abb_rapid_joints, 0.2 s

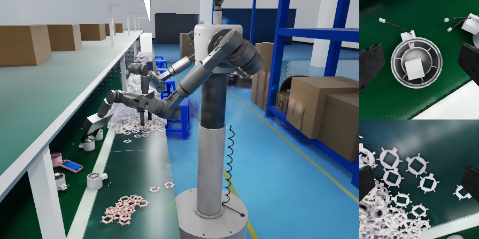R joints 148 -89 -135 -86 46 123 -96, 381 -124 101, 1 0 -100, 44 90 1, 94. L joints -130 -104 150 -52 -12 54 -29, 700 -1 67, 49 -30 -82, -53 -85 0, 80. Torso joints 286. Base. Camera 384 1403 663, -13 -93 -34, -99 13 0
T_ROB_R: MoveAbsJ [147.8,-89.1,-135.3,-86.2,46.3,123.1,-96.0], vmax, fine, tool0;
T_ROB_R: g_MoveTo 93.9;
T_ROB_L: MoveAbsJ [-130.4,-104.5,150.3,-52.4,-11.7,54.4,-28.8], vmax, fine, tool0;
T_ROB_L: g_MoveTo 79.7;
Set_torso [286.0];
Set_base [0.0,0.0,0.0];

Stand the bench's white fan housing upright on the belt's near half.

T_ROB_L: MoveAbsJ [-130.3,-103.4,148.2,-58.3,-11.3,59.5,-27.9], vmax, fine, tool0;
T_ROB_L: g_MoveTo 79.6;
